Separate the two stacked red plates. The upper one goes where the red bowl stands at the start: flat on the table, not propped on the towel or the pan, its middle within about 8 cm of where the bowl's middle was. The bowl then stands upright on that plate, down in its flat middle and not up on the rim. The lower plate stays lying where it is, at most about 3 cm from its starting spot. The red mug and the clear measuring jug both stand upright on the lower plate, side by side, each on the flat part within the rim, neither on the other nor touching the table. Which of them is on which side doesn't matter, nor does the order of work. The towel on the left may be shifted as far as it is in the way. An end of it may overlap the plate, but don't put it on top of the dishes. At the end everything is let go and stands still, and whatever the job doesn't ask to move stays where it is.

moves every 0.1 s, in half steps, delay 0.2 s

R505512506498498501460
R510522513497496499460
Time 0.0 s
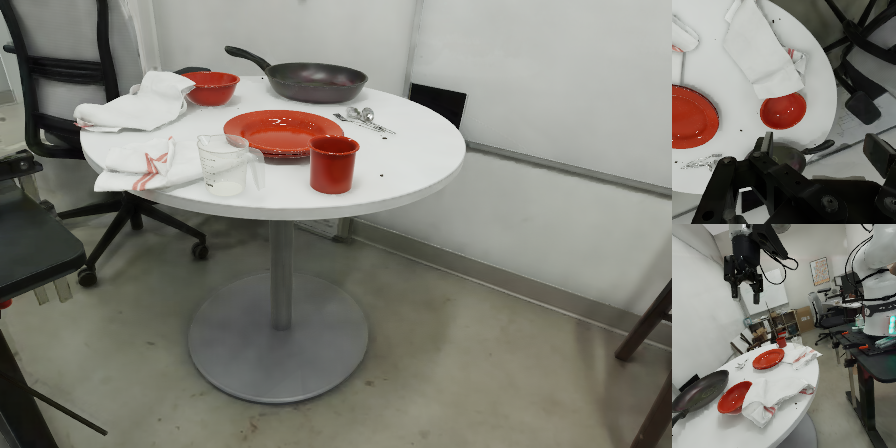C532 R382490500509593535440478577087e335397371

R525554530493492499460
R539580548490488498464
R557612573486482498474
R570634591484478498484
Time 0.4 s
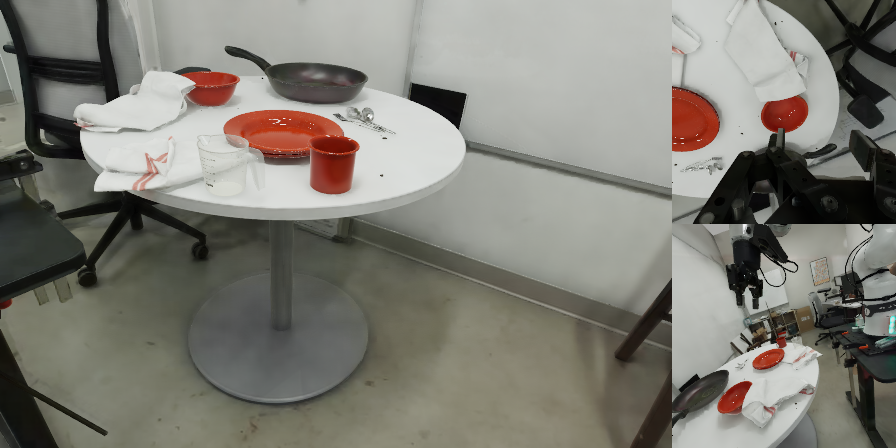C532 R383495500509594532438480576057e339398376

R578648605482476499493
R582656612482476499500
R583656616484476498500
R586654617484476498500
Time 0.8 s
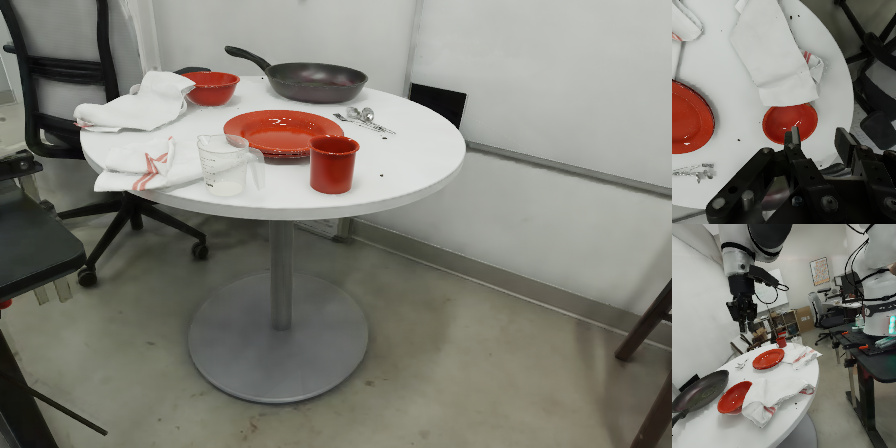C532 R392518511507597522430489570040e354404396

R584652618484476498500
R583652616483476497500
R573648603481478497500
R566642593483480497500
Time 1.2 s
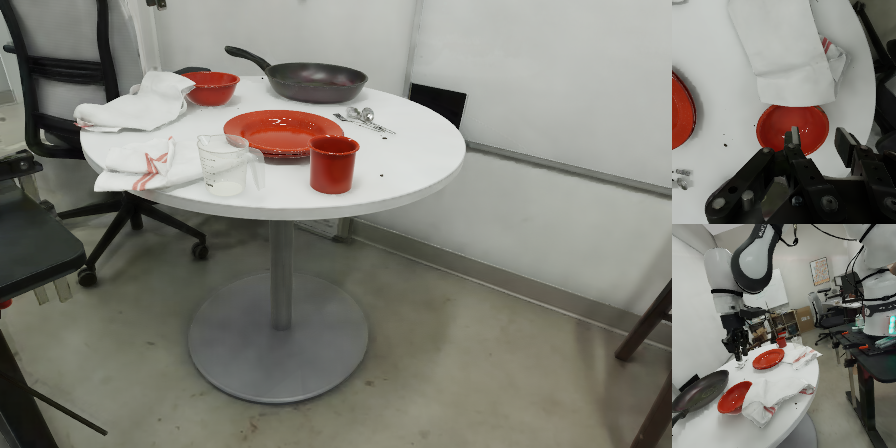C532 R401538523505599516423494564040e366417413

R551634574488484497500
R541628556489488496500
R524616533492492497500
R515606518494494496500
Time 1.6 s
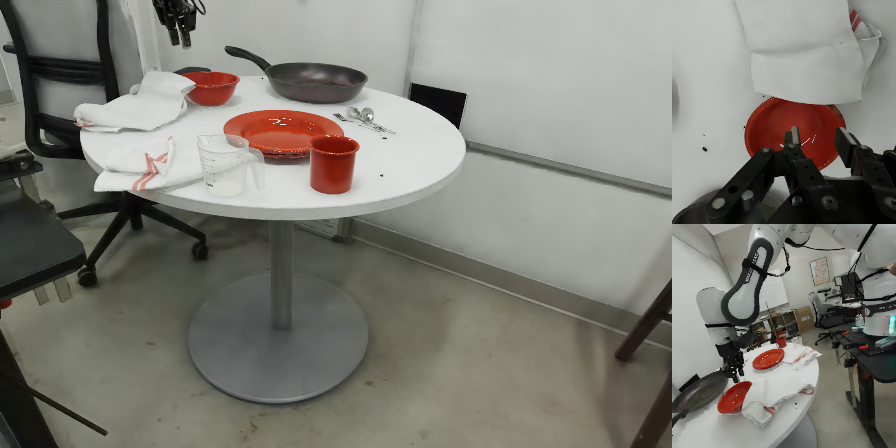C532 R408560532504599510419497558040e374434427

R497570493498496495500
R484540474502496495500
R470512452502498495500
R458496431
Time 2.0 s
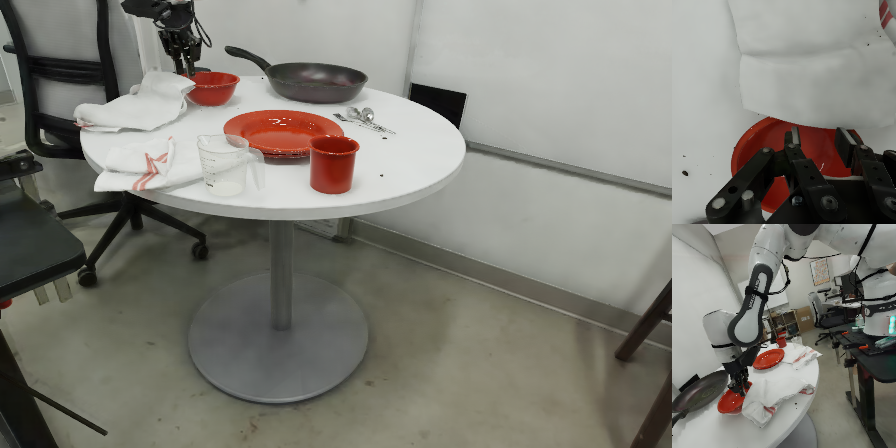C532 R406575531504600508417498556040e376442432

R450486413
R446482399
R448480400
R453480405
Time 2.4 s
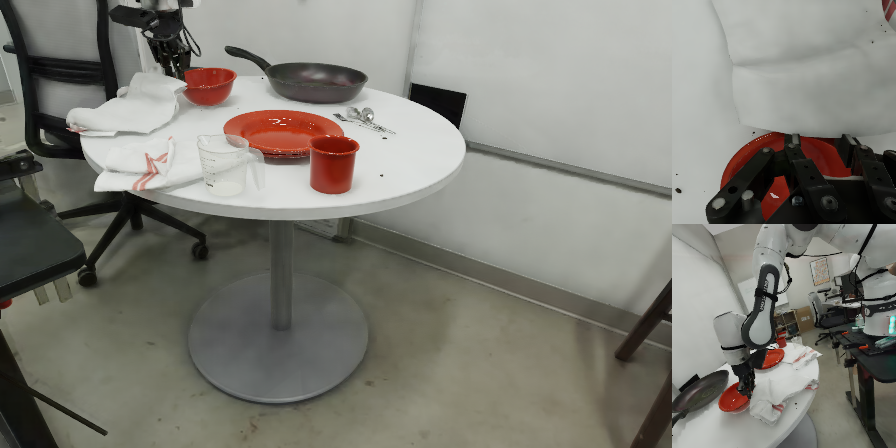C532 R400576524504600509417498556040e374438430

R466478425
R476478443
R490478463
R498480477
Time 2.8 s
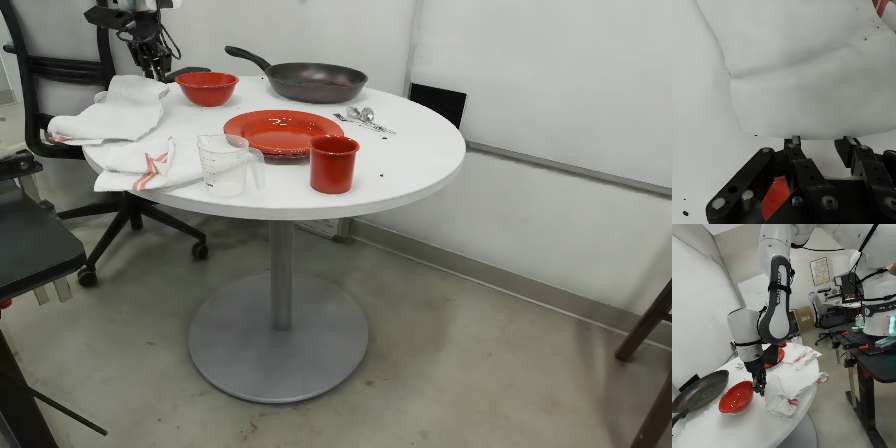C532 R393577513504600508417499556040e372432427

R502482486
R504484489
R503486492
R502490495
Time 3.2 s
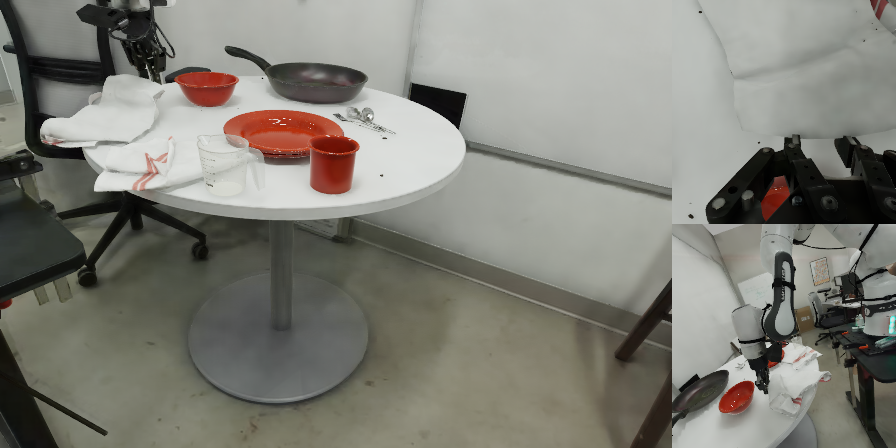C532 R393575511505600508417499556040e370430426

R501494497
hold
hold
R501504502
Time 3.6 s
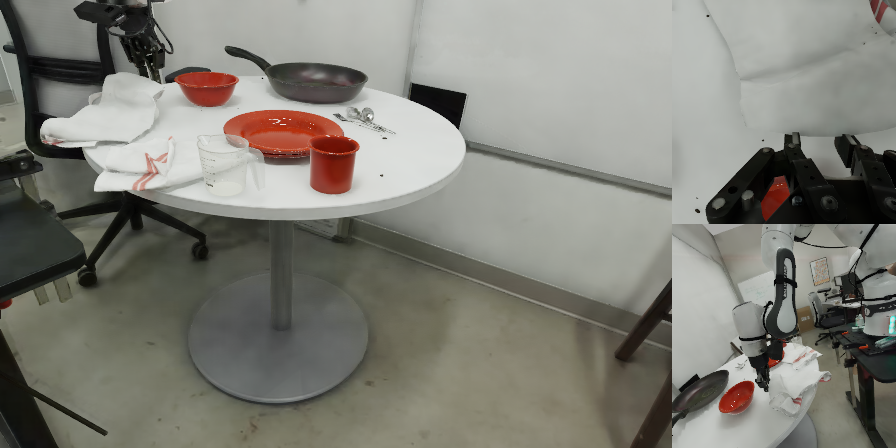C532 R393573510506599508417500556040e370428425

R501504502
R500504504
R500504504
R500502504
R500502504
R500502504
R500502504
R510498513
R520494524
R536484556497496497500
R553478584493492494500
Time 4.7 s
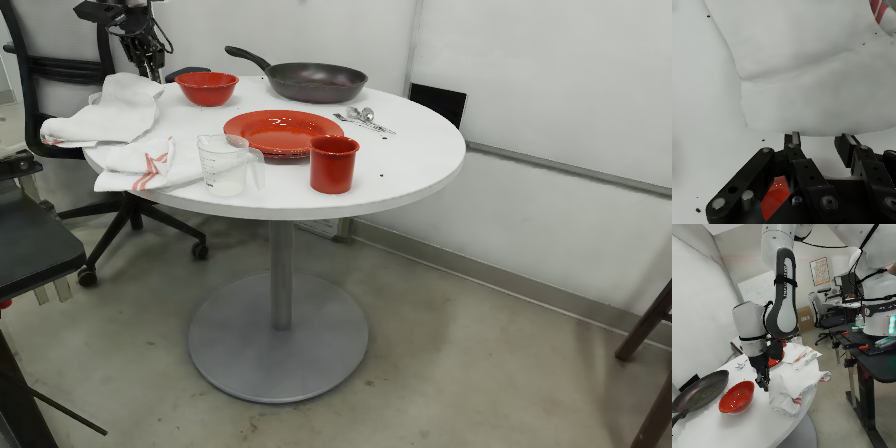C532 R393573511506599509418500557040e370428426

R544484612481480482500
R524492632472468473500
R504504639467462467500
R494512641466460465500
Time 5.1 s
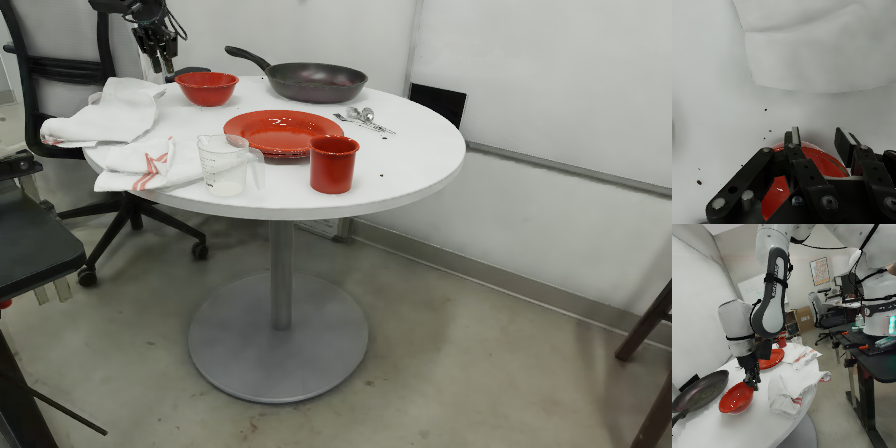C532 R399568522513599505414509551040e368433430

R497516624470464468500
R508518610472468473500
R517516582478476479500
R521514561483484486500
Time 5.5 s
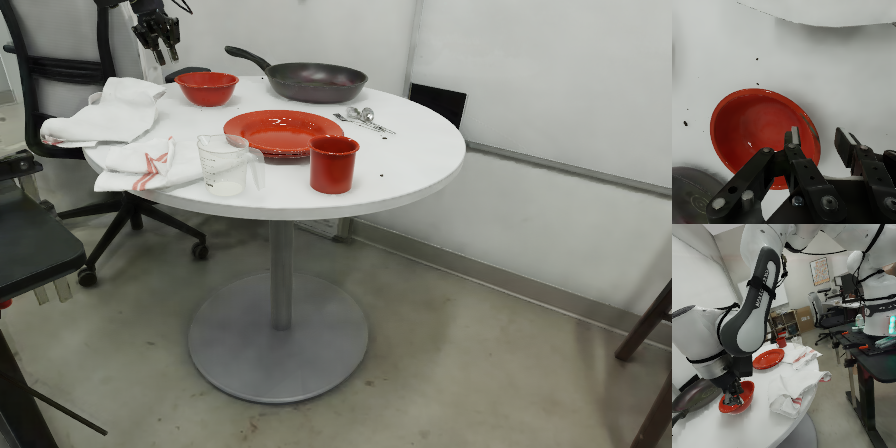C532 R395567540530595495410530532040e360445440

R522512538490490492500
R519508522491494495500
R516504510493496499500
R512502503493498499500
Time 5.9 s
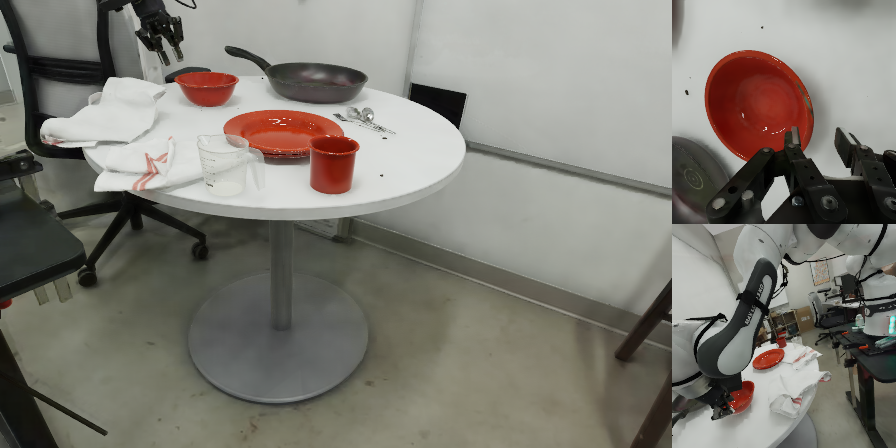C532 R396569547536593493410537525040e357455445

R509500500494498501500
R506500499494498501500
R504502500
hold
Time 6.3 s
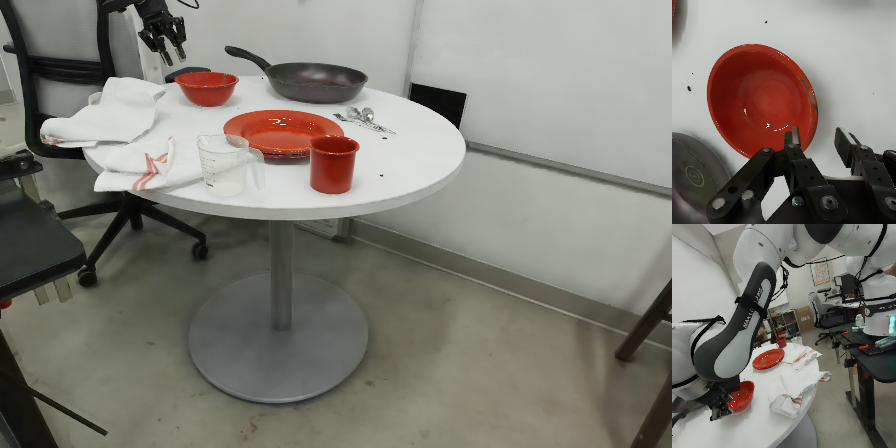C532 R398569548537593492411538524040e357457445

R498504501
R497504499
R496502500
R496500500
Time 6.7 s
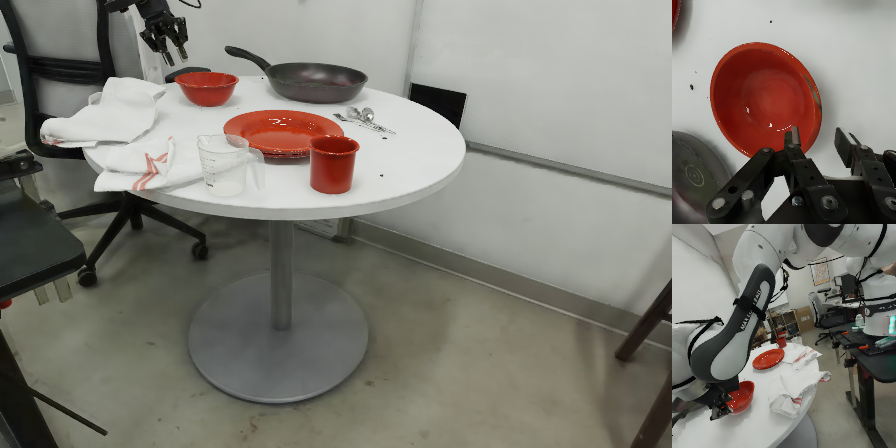C532 R399569548537592491410538523040e357458446

R496498500
R497498499
hold
hold
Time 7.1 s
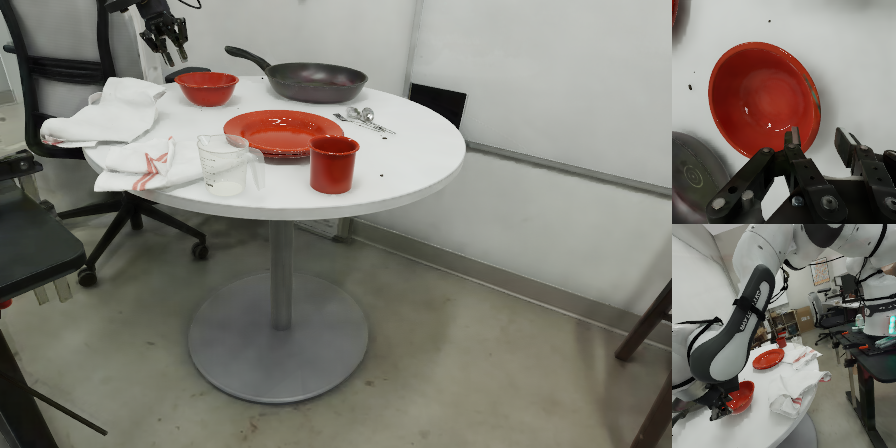C532 R398569548537593491410538523040e357459446

hold
R502512495
R507524490
R513546485
R519564483
R520560486
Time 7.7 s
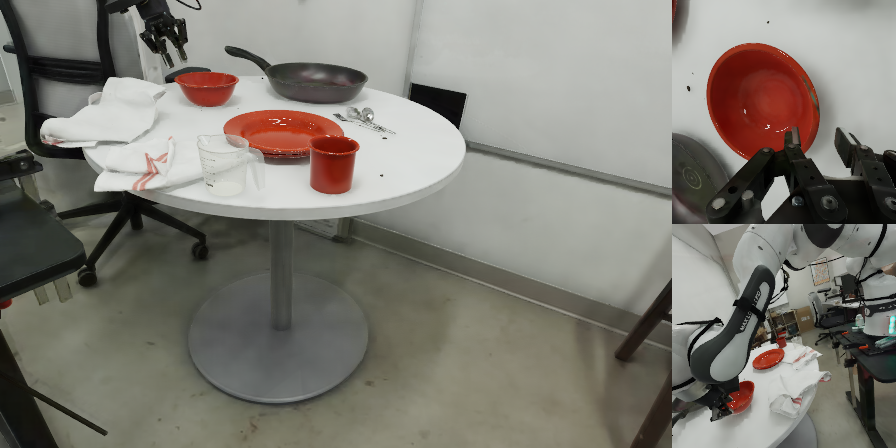C532 R398572546536593489410538523040e358460446

R519550494
R514530502
R510514507505498498500
R507504510505498498500
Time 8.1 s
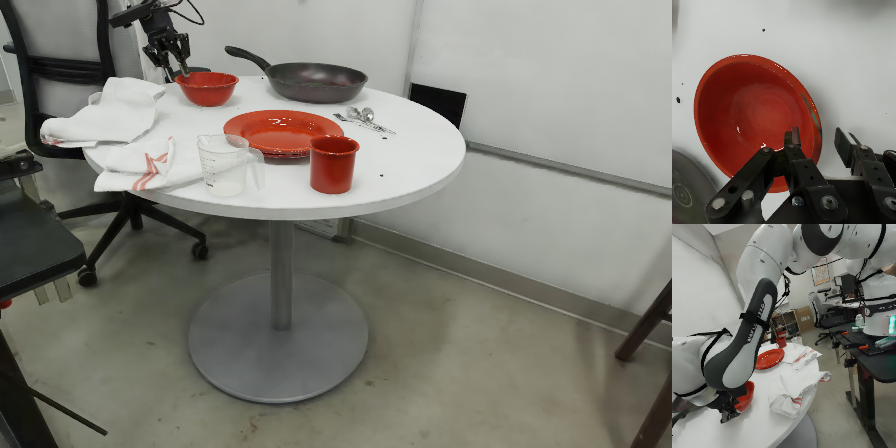C532 R400579544535593488410537523040e359462446

R508502512505498498500
R508502512505498498460
R507502510505498498460
R506502508505498498462
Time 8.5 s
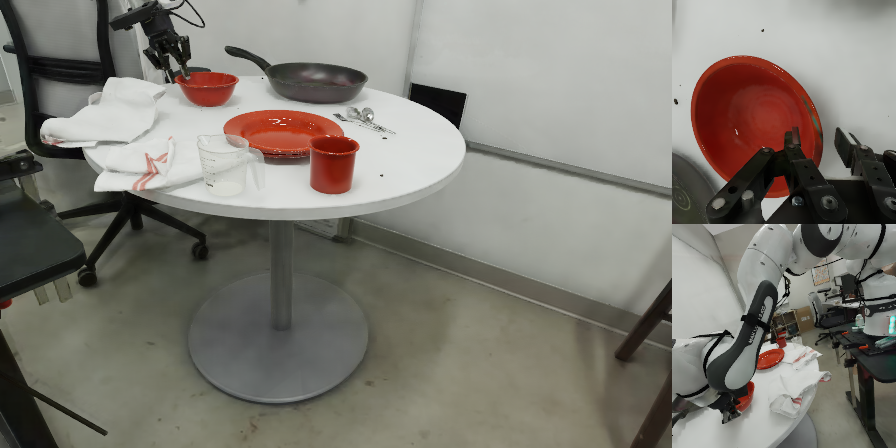C532 R400579544535593488410537523038e359463446

R507502506504498498472
R504504500501498497482
R502502499501500497491
hold
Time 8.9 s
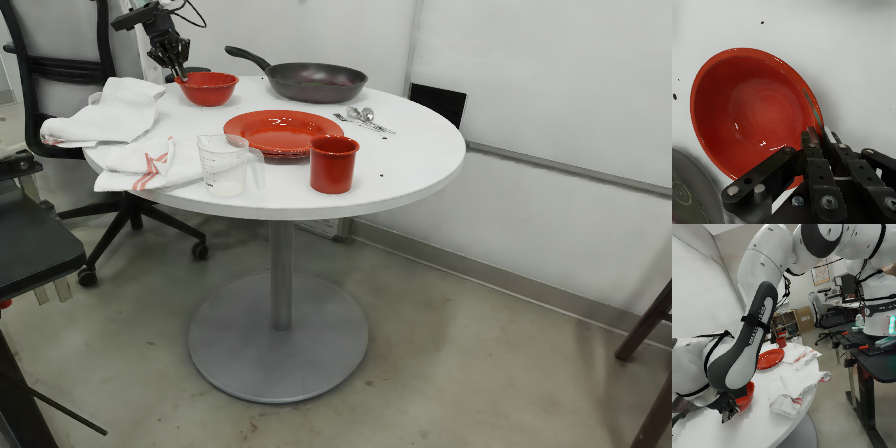C532 R401579545536593490410537523005e359463446

R499502498
R498502496
R498502496
R498502496
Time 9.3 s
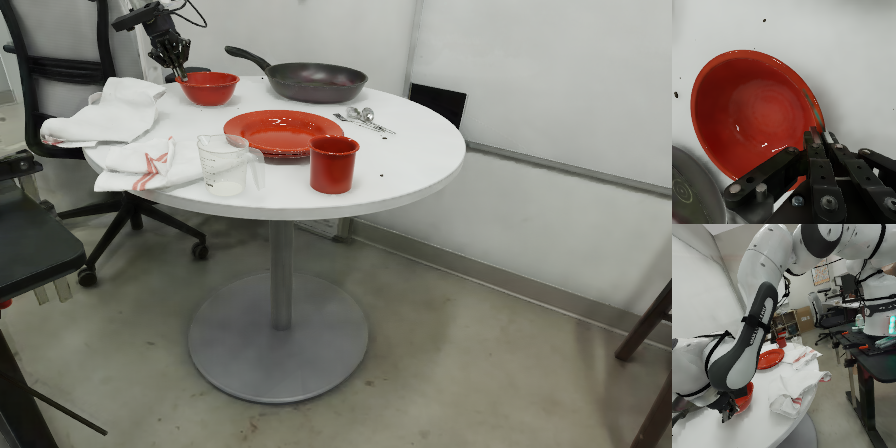C532 R401579546536593491410538522005e359463446

R498502496
R498502496
R498492496
R498482496
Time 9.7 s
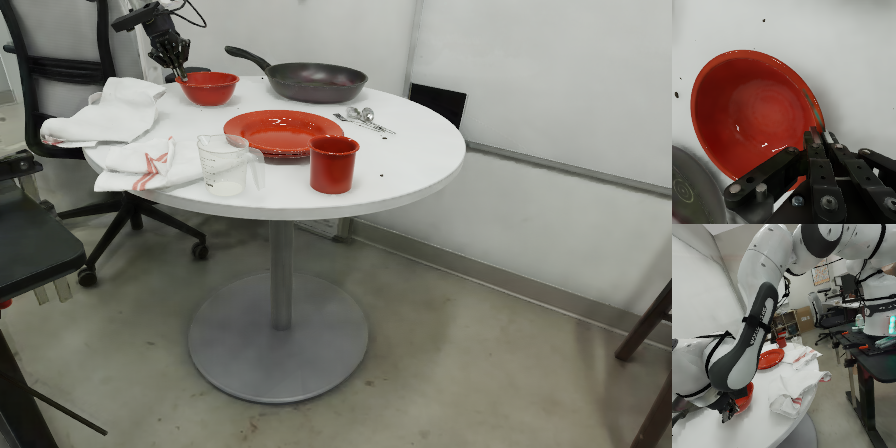C532 R401579546537593491410538523005e359462446

R498458496
R498434496
R498420496
R499410494
R498420490
R496434486
R495452485495500502496
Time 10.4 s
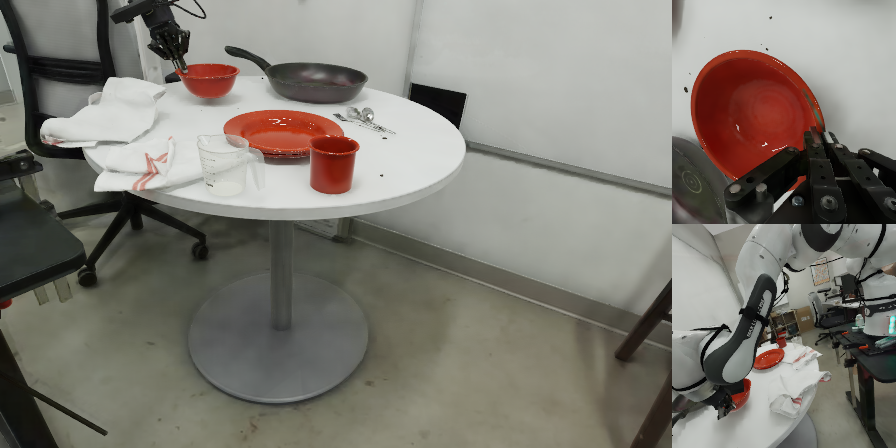C532 R402572547537593493411538524004e359459445

R494464483493500503496
R495470485493500503496
R496470486493500503496
R496470486493500503496
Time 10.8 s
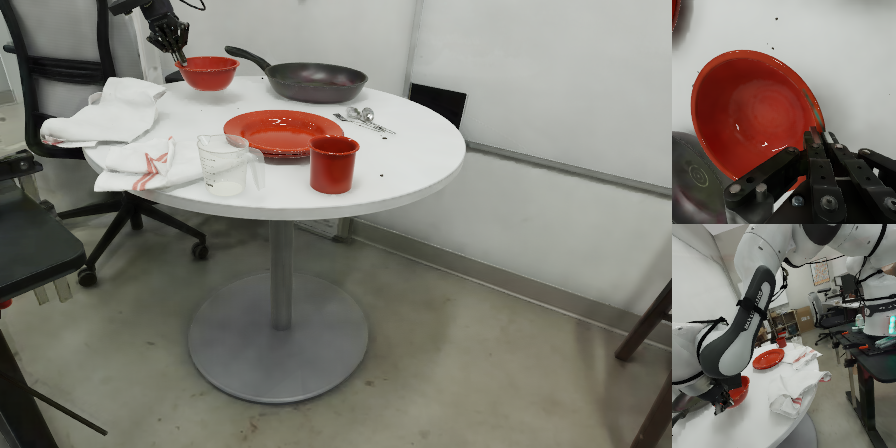C532 R401570547537593493411538524004e359456445

R497468488495500502496
R495470489495500502496
R494478492
R493490494
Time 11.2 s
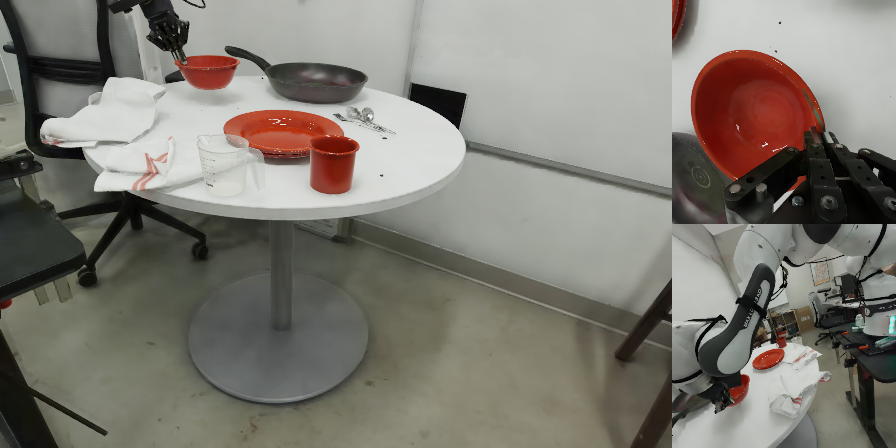C532 R402567546538592492411538523004e358455444

R497500497
R499508498
R502508499
R501506502
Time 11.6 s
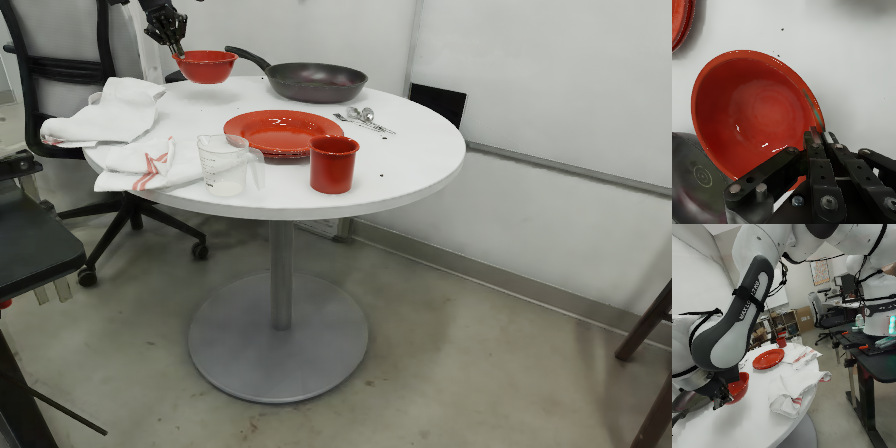C532 R401565545537593490410538523004e358453444

R502504505
R501502506
R501502506
R501502508
R501502508
R501502508
R512502497
R520502486
R546502455
R566502426
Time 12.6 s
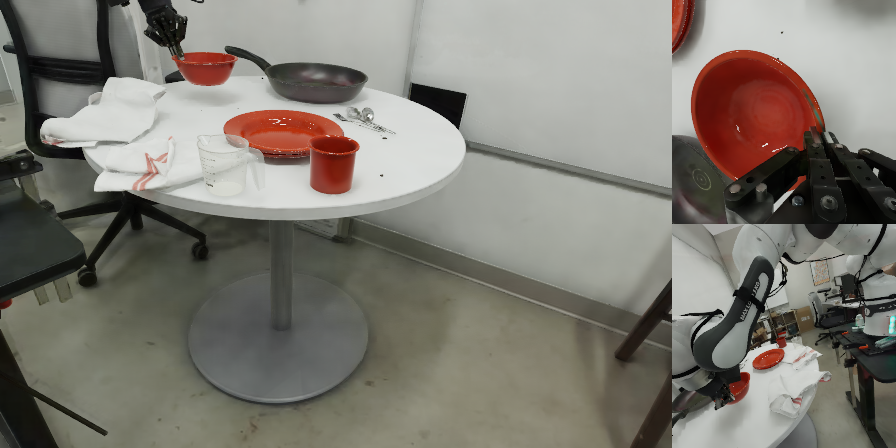C532 R402566544536593490410537523004e360452443

R592496388
R609490363
R614484345
R612480335
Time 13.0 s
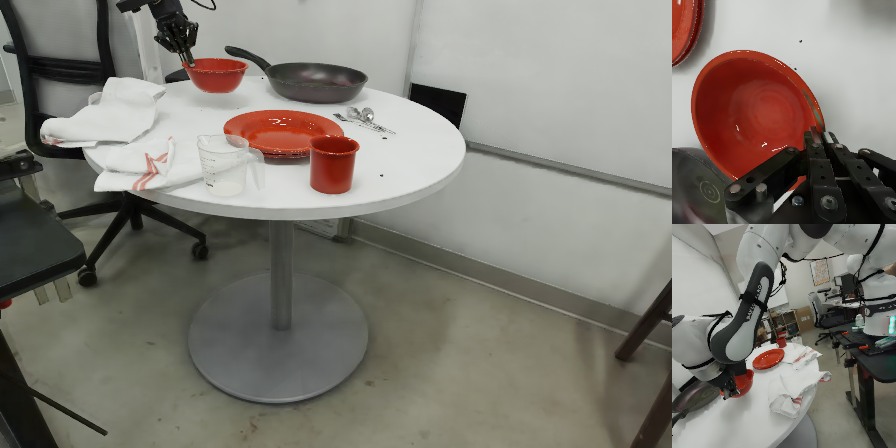C532 R414568534535593490410536524004e364448440

R605480334
R601480336
R598482337
R599484341
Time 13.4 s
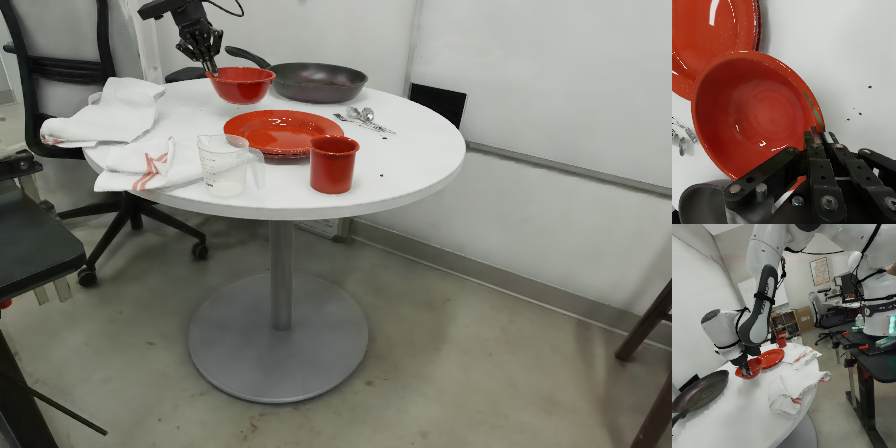C532 R433568513536593490410537524004e372438432

R593484351
R589484361
R569490385
R555496407
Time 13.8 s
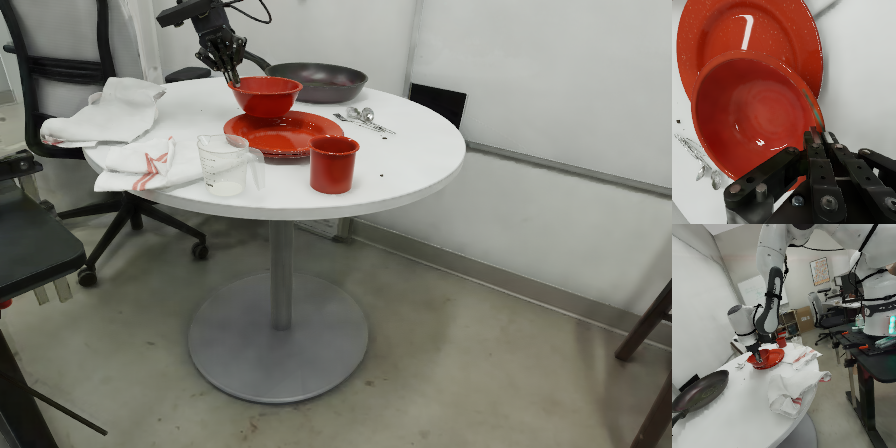C532 R452568489535593490410537524005e378432423

R529516438
R512536464
R501540482
R498542495
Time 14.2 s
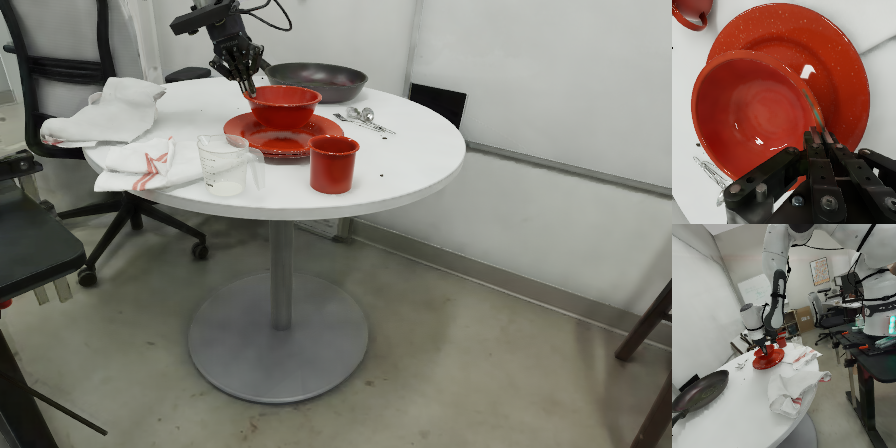C532 R458570480535593490410537524005e382431420

R501534497
R506524499
R510512502
R512506503
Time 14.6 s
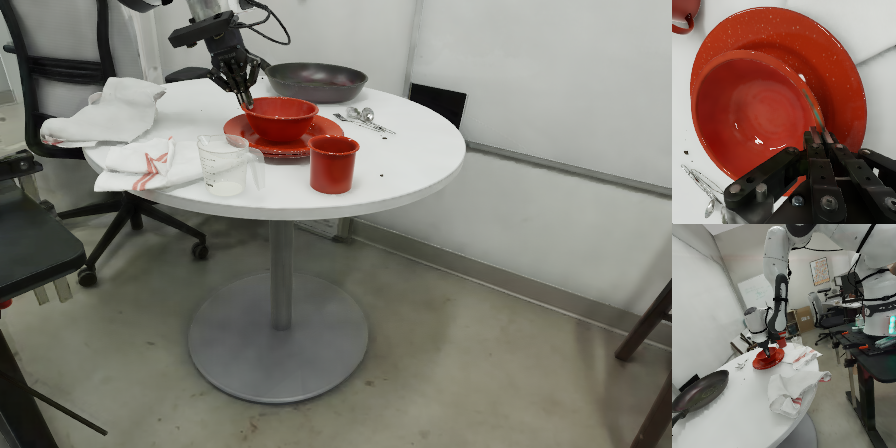C532 R456575479534594490409535523005e383433421

R512506501
R512506501
R512506501
R510506502
R508506503
R506504504
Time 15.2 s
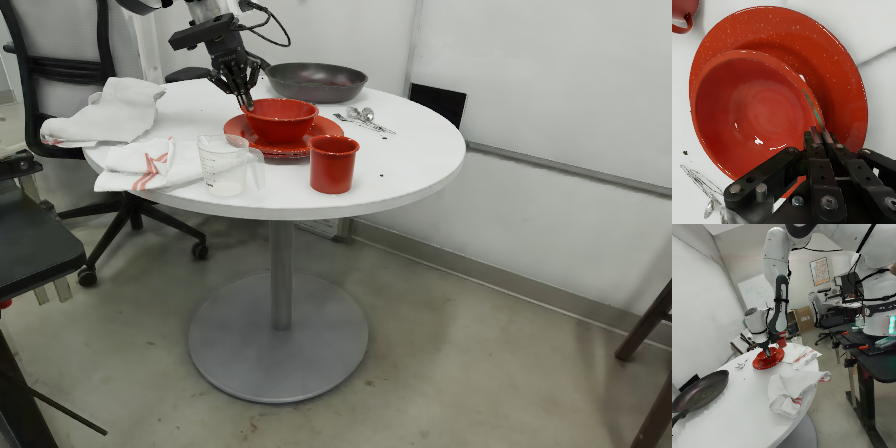C532 R457575478535593490410536523005e383434421

R505504502
R503502503
hold
hold
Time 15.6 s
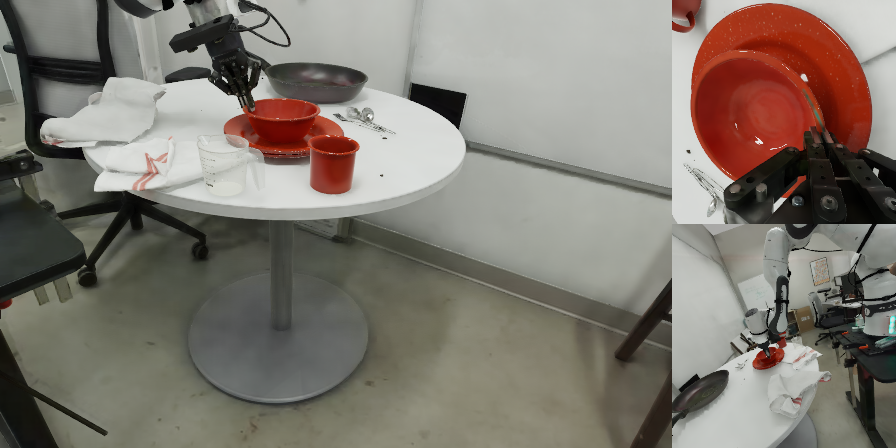C532 R457576479536593490410538523005e382434422

hold
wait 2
R499502498500500500528
R499502498500500500528
R499502498500500500527
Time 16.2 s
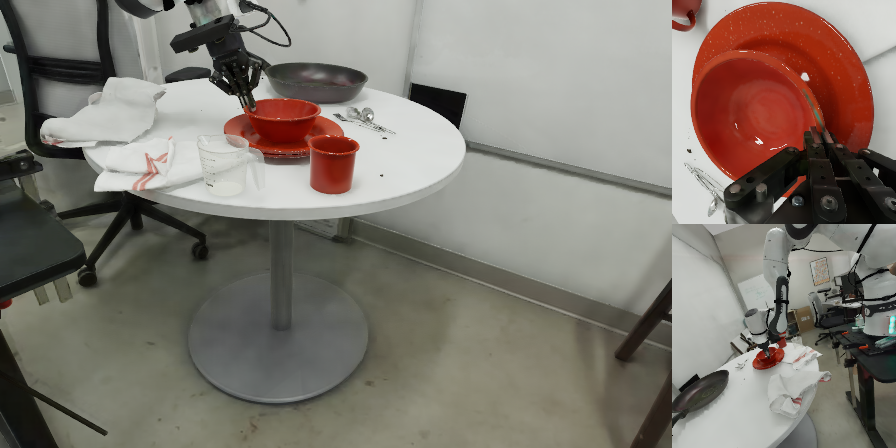C532 R457576479537593491410538523010e382434422

R499500498500500500517
R500498500500500500508
hold
hold
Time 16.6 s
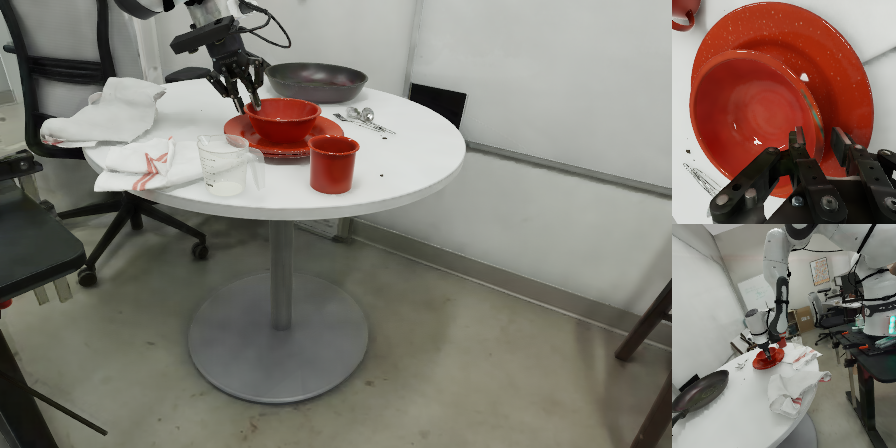C532 R458576479537593491410538523032e382434422

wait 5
R494488501
R489478500
R476454504499502498500
R462432508498502495500
R435446516491508475500
R412468518483514457500
R410506514481516454500
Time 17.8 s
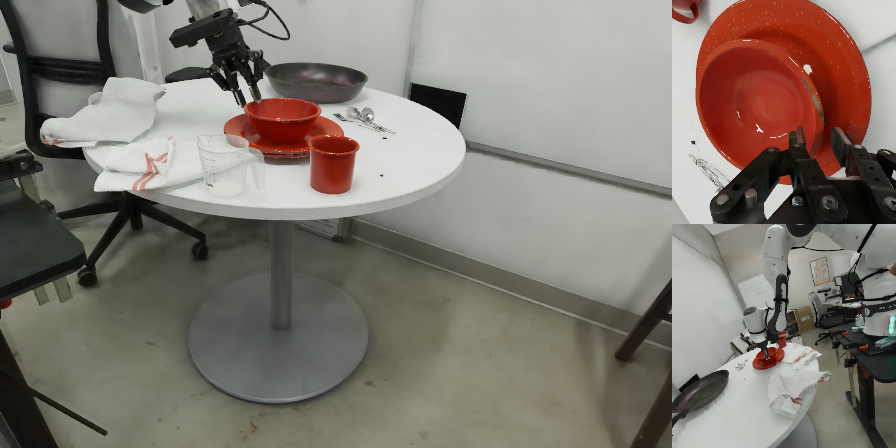C532 R456571483540591492412541523032e377433424

R419534515482516455500
R459552501487512471500
R498562490492508482500
R525550487493506490500
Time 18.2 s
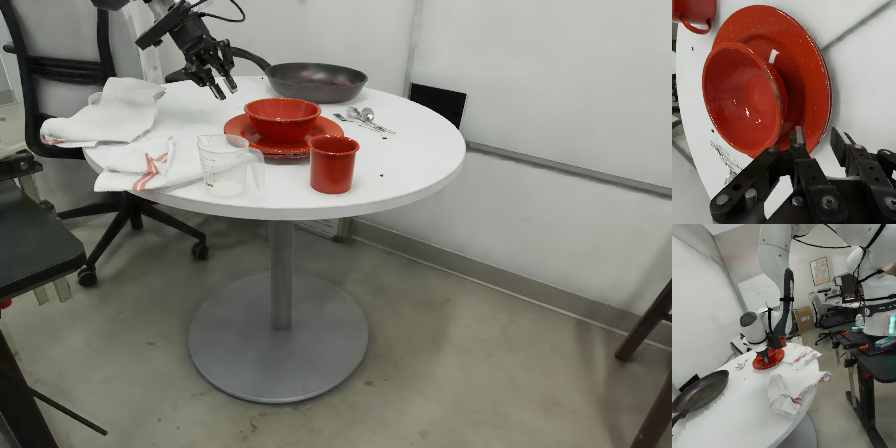C532 R441573487558580482424560525032e364434432

R532536488495504494500
R524520494
R513510499
R507504501
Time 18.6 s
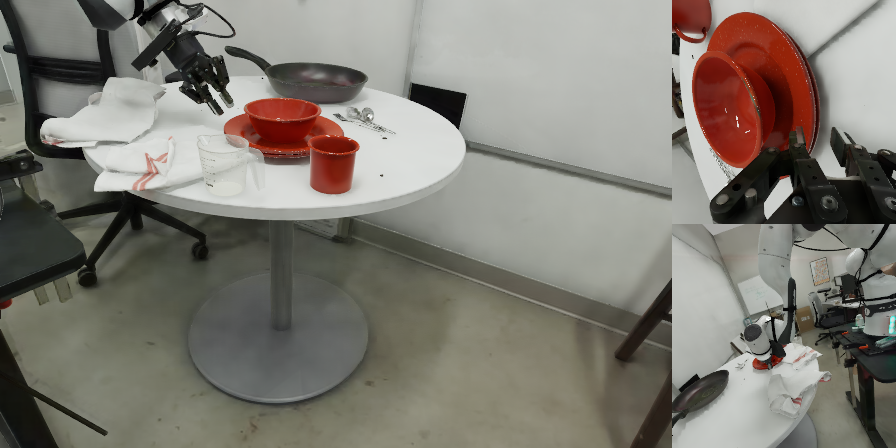C532 R443579485560577479427564525032e361440437

R506502499
R505502498
R505504496
R503504497
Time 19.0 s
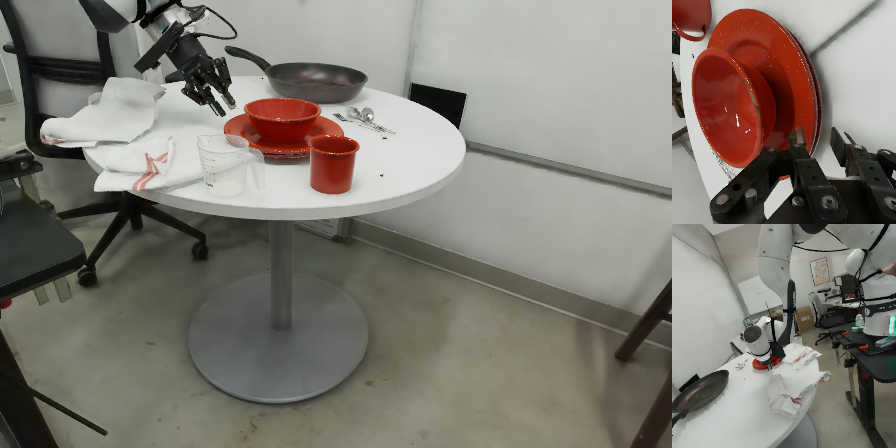C532 R444579486561577480427564525032e362441437

hold
hold
hold
hold
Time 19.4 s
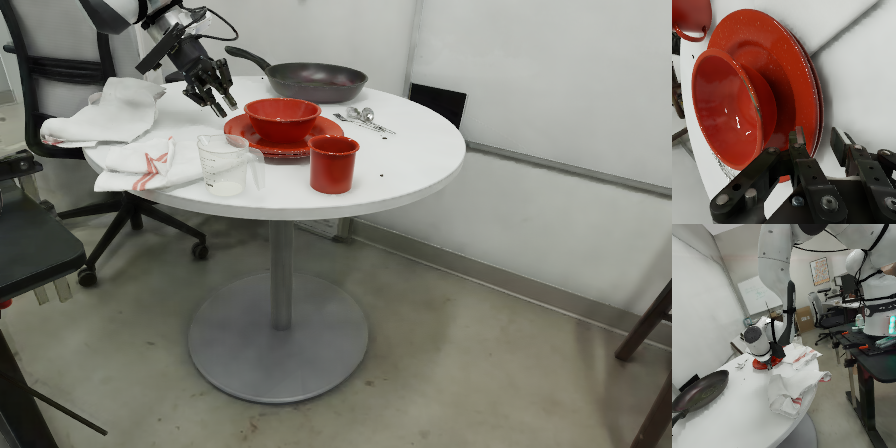C532 R445580485561576479428565525032e362441438

hold
R496500500
hold
hold
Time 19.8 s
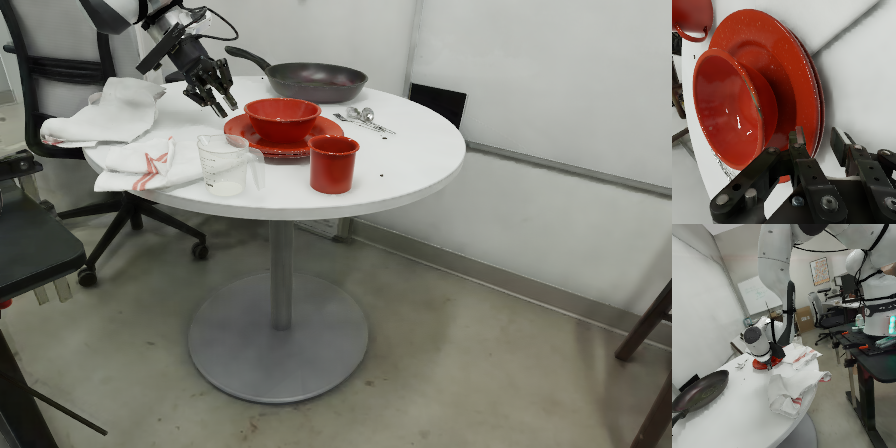C532 R444580485561576479428565525032e362441438

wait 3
R505504496
R509510496
R515518493
R519526494
R518528496
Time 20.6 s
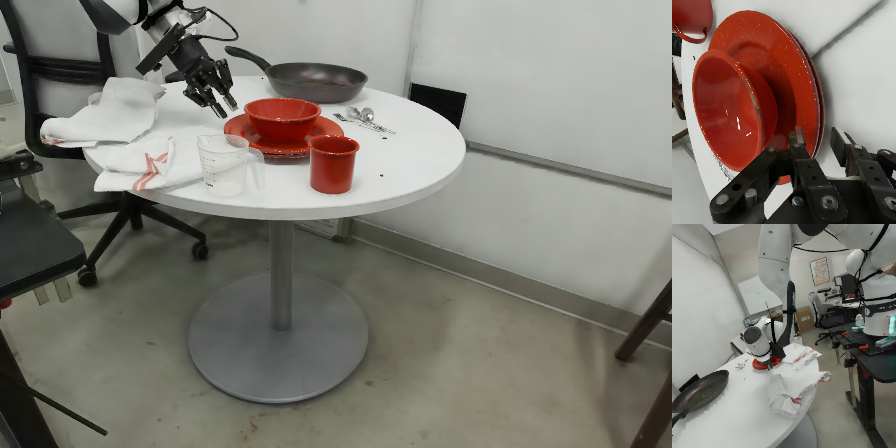C532 R445580485561576478428565525032e363442438

R516526502
R510520507
R505514511
R503510512
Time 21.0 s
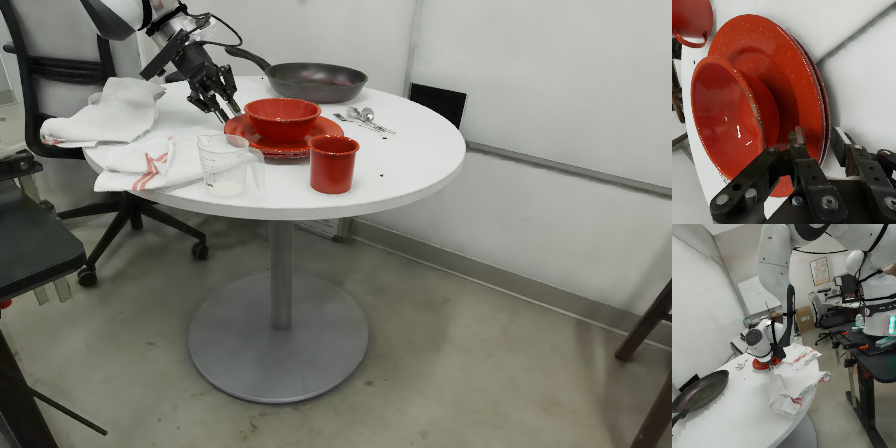C532 R447583483561576476428565525032e364444438

R502508510
R501506508505498502468
R502504504503498501468
R503502501503500501471
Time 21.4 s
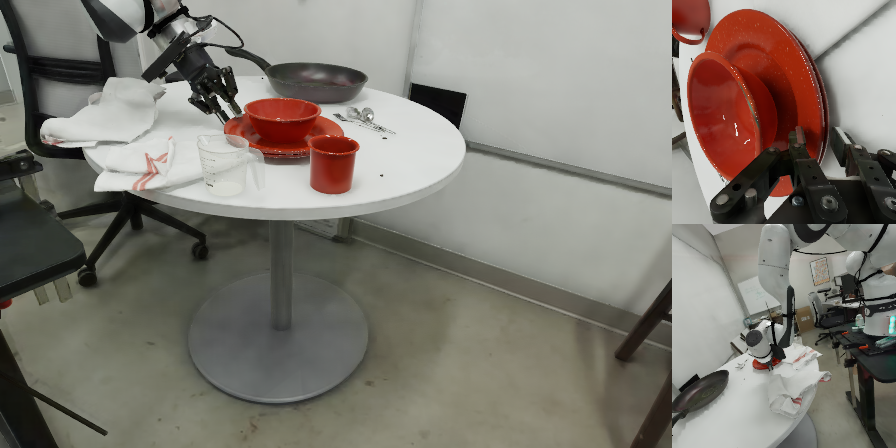C532 R447584484561576478428565525030e364444439

R502500499502500499480
R499502498500500500489
R499502498500500500489
R499502498500500500489
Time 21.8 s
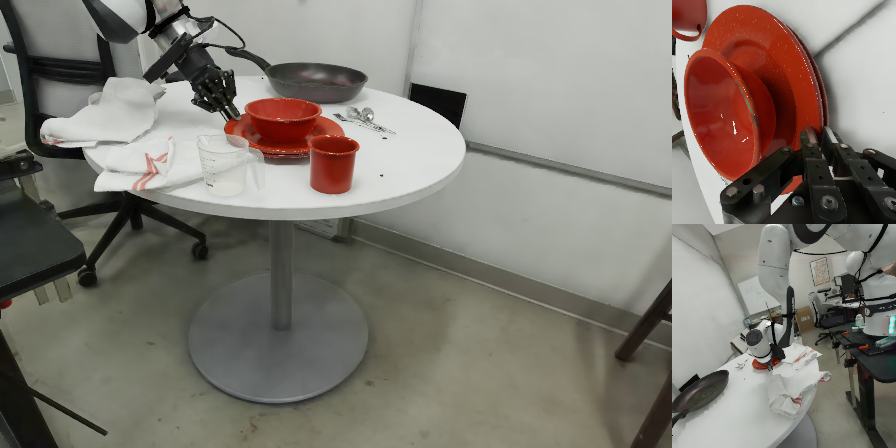C532 R448584484561577479428564525012e364445439

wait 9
R497502497
R497502497
R497502497
R497502497
R497502497
R497502497
R497502497
R497502497
R494496501496500491490
R490492502493500484490
R489478505485500463490
R489466505481502447490
R493454510478502437490
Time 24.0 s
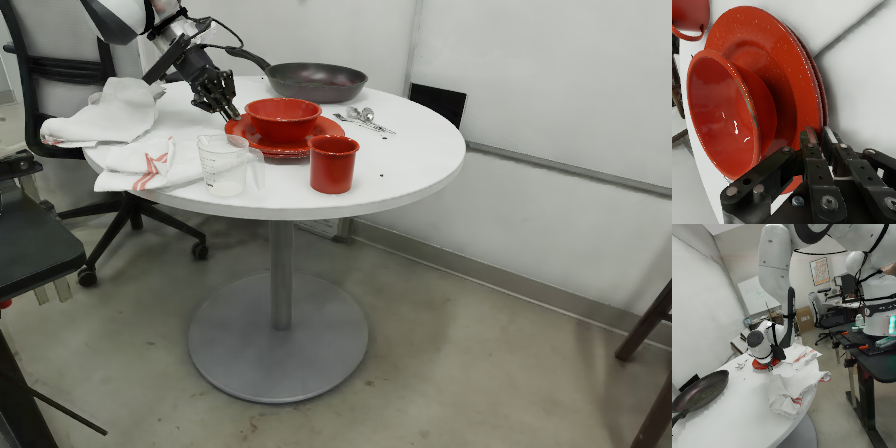C532 R447584484565573478431569524011e360447441

R501444517478500431491
R500444529484498446492
R497448537491498460493
R490454540496500476494
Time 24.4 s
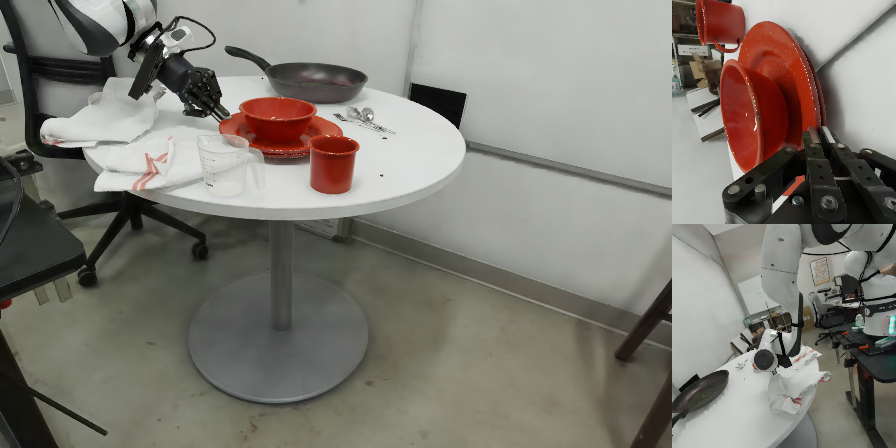C532 R442582482582549471453587514006e347454446

R485454540498500486494
R491464533502502495495
R493474527503504501495
R496482521504504505495
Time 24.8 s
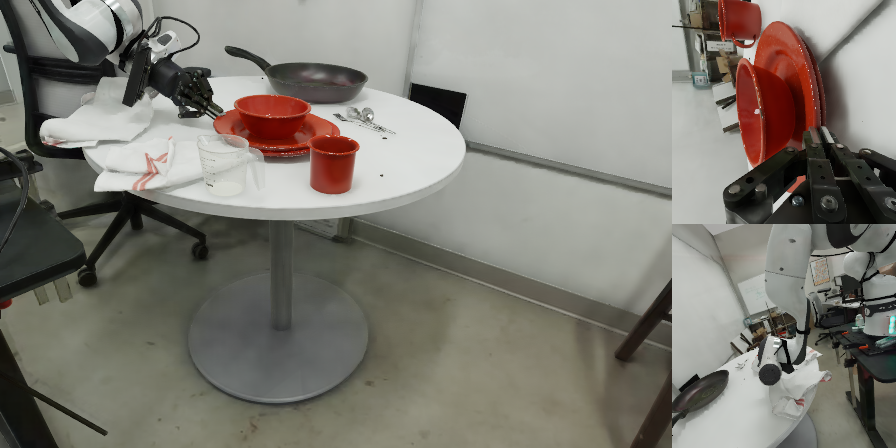C532 R440582485585544472457590513006e342457447

R498488521506506508495
R498488521506506508495
R497488519506504508495
R497488519504504509495
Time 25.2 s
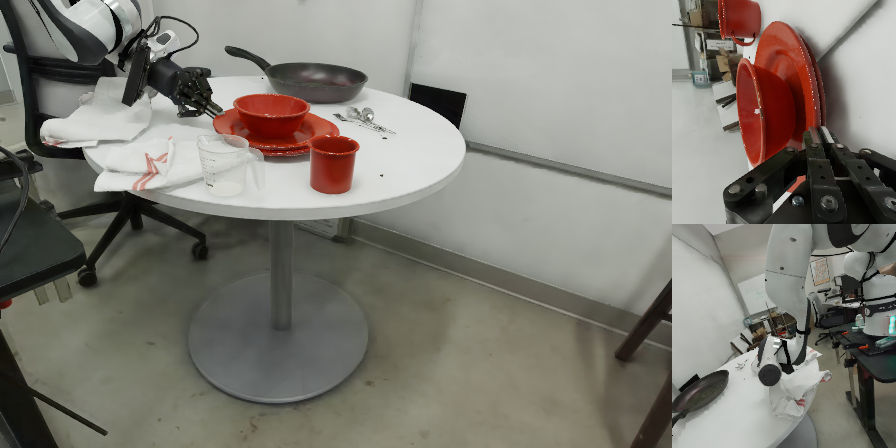C532 R440582485585545472457589513006e342457447

R496488520504504509495
R495488518504504509495
R495488518503504507495
R495488518503504507495
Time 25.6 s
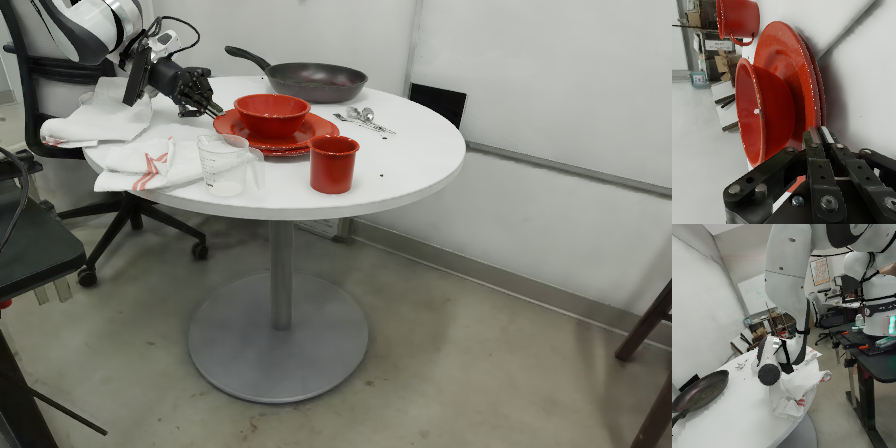C532 R440582486584546472456589514006e343456447

R495488513
R497488508
R498492501
R498494496
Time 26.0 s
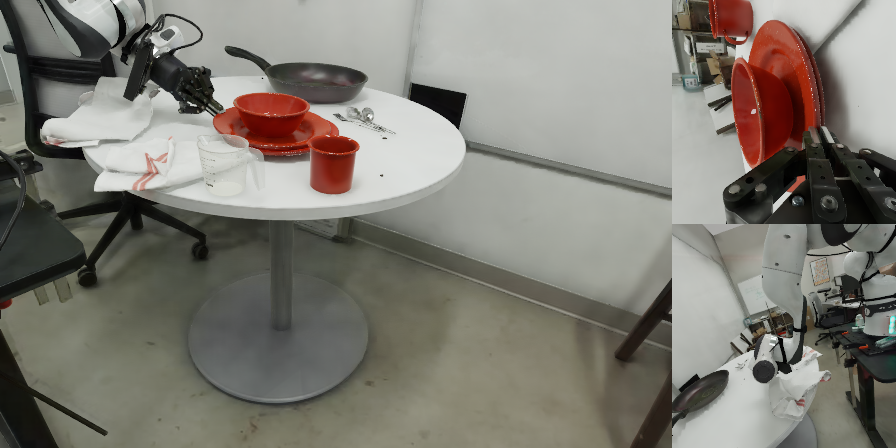C532 R439581488582550472453587517006e345455446

R502496495
R502496495
R502496495
R502496495
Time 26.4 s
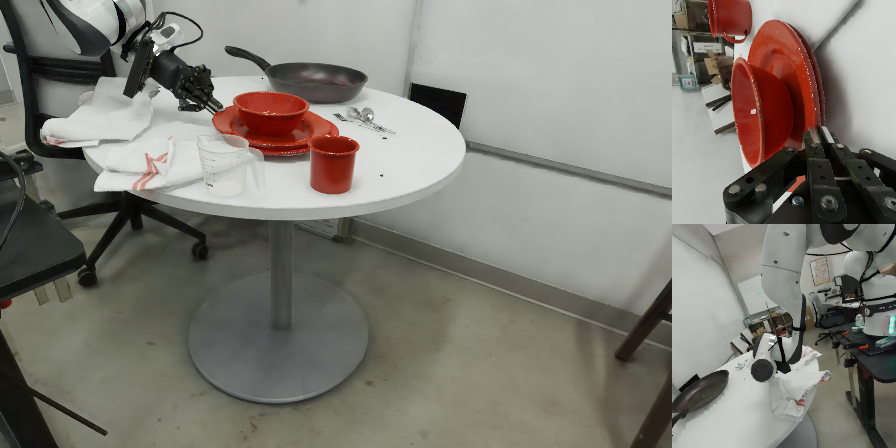C532 R439581488582550472453587517006e346454446

R502496495
R502496495
R502496495
R502498495
R502500495
R503500497
